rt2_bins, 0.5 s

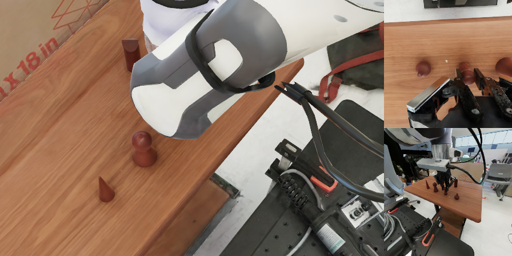R 517 -48 46, 0 0 -100, -1 100 0, 28. Camera 231 255 831, 28 -32 -90, -75 -66 0

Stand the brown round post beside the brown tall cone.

0 128 127 137 128 128 128 101
